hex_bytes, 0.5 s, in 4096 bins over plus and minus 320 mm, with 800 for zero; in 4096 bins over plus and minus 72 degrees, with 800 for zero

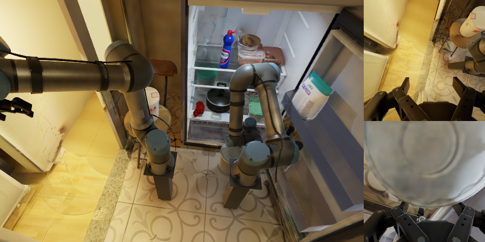R 458 1297 815, 9 100 -3, -41 6 91, 88. L -565 536 470, 0 95 33, 99 -4 13, 88. Camera 1384, 0 77 64, 100 0 0

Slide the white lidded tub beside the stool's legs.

A358567DB8737D277C000800800800800800800000
